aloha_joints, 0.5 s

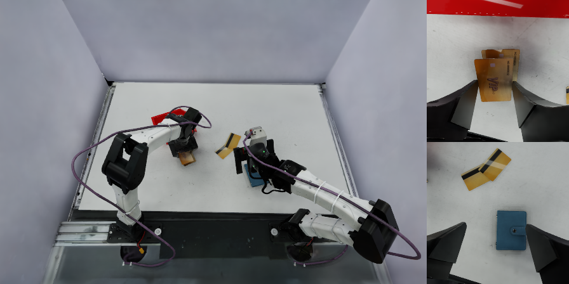R joints 45 62 42 -24 23 20, 247 -133 132, 75 20 -63, 26 -97 1, 95. L joints -31 109 78 -50 -15 -52, 326 137 41, 27 16 -95, 39 -92 -4, 53. Camera -164 9 946, 51 0 -86, 0 -100 0
[-0.536, 1.906, 1.357, -0.867, -0.268, -0.904, 0.56, 0.788, 1.085, 0.733, -0.415, 0.408, 0.351, 1.00]

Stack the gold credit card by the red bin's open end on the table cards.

[-0.535, 1.919, 1.340, -0.797, -0.271, -0.926, 0.50, 0.788, 1.085, 0.733, -0.415, 0.408, 0.351, 1.00]
